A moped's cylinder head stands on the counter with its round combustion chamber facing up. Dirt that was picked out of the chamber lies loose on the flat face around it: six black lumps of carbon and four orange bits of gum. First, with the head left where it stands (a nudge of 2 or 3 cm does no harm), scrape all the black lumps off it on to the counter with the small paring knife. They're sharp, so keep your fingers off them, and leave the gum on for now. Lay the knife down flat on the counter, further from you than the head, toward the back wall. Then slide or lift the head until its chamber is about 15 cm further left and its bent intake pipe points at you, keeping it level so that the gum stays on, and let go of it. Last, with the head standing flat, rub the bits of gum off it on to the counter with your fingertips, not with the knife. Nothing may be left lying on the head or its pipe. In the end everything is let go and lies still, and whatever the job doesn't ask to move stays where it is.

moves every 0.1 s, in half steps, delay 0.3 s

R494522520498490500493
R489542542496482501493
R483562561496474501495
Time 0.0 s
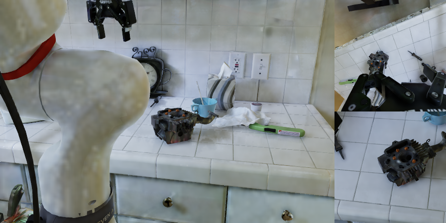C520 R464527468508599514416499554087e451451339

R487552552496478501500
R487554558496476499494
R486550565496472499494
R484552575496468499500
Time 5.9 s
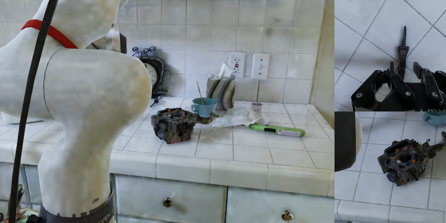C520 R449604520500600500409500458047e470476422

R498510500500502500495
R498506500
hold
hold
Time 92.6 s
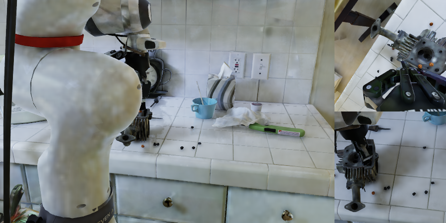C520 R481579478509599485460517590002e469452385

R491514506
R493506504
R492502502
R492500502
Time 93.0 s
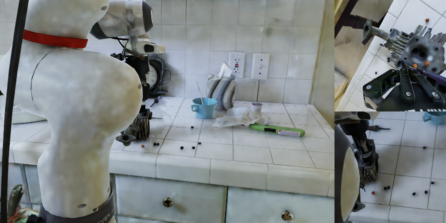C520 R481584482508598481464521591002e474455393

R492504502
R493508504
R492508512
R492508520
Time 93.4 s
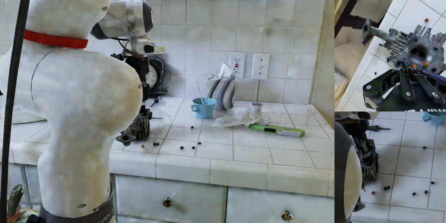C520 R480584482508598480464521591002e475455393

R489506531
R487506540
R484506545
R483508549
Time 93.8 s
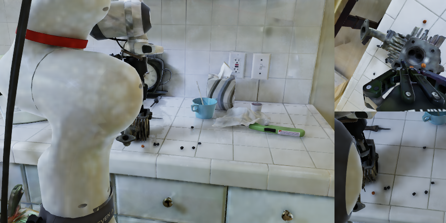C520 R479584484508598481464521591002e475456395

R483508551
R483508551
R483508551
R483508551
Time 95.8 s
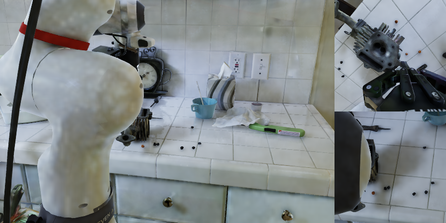C520 R469579504503600499438502579002e476458399

R483482479508446500498
R483482479508446500498
R483482479508446500498
R485482479508446500498
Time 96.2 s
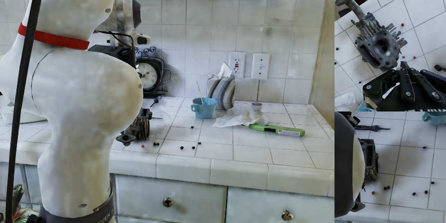C520 R466577503503600502420502559002e475457396

R492488481507462503498
R496492484507478503498
R501496485507488503498
R501498487507492503498
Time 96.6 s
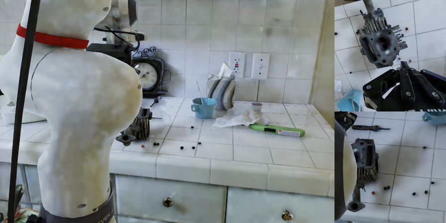C520 R464575502503600503407502537002e473455394

R499498488507494503498
R500498490505496503498
R500496490
R500496492
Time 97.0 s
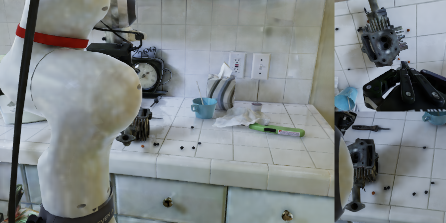C520 R463575501503600504405502531002e472455393

R499496496
hold
hold
hold
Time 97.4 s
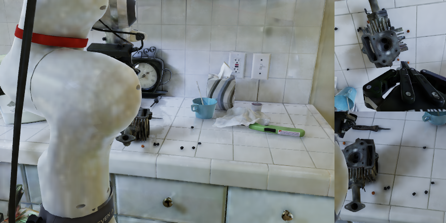C520 R463575500502600506405500530002e471454391

hold
hold
hold
hold
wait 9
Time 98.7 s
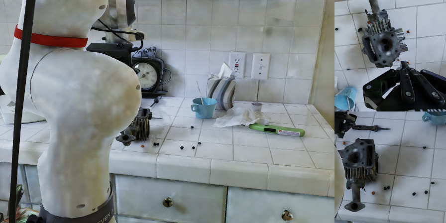C520 R463574499502600506405500530002e471454391

hold
hold
hold
hold
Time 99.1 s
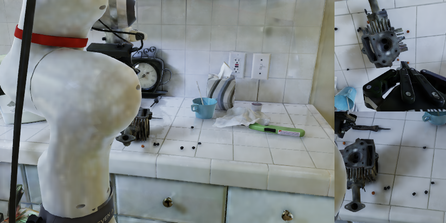C520 R463574500502600506405500530002e471454391

hold
R500460492500500500540
R501418485500500500540
R501380477500500498540
R505354468499498496540
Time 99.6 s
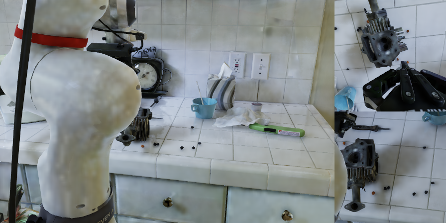C520 R463574500502600506405500530003e471453390

R505386468499498494540
R505430470499498494540
R504472474499498496540
R505496478498498498540
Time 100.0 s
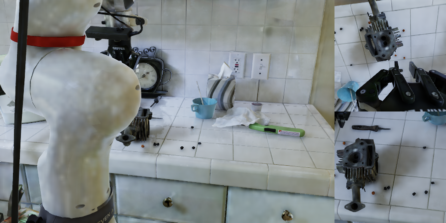C520 R463560500500600507405498531035e467451385

R506506480498498498532
R506506480498500498523
R505502485498500498514
R503498487500500498506
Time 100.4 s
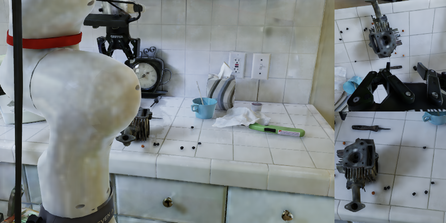C520 R463553499501600508405499530069e463450380

R502494491
R501494494
R499496496
hold
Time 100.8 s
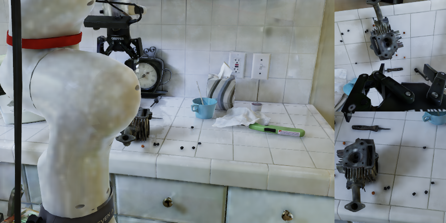C520 R463554497501600506405499530088e463450380

hold
hold
hold
hold
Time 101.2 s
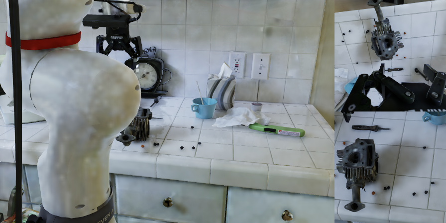C520 R463554496502600507404500530088e462449379

hold
R499502504
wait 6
R499500504
R499498504
R499498504
R501498504
R501498504
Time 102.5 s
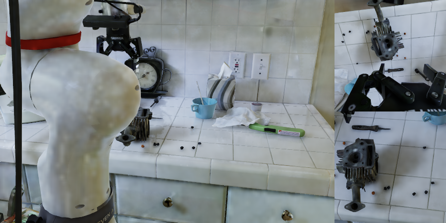C520 R463554496502600507405500530088e462449379

R501498504
R501498504
hold
hold
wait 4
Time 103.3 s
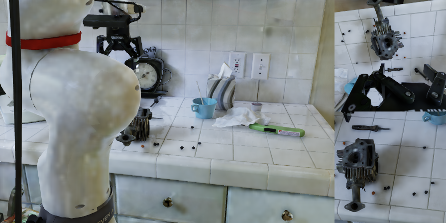C520 R463554497502600507405500530088e462449379

hold
hold
hold
hold
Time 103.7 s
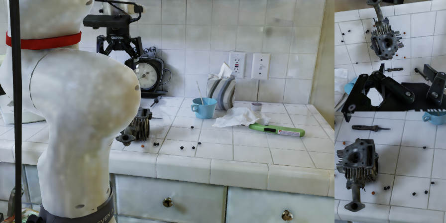C520 R463554497502600507405500530088e462449379

done
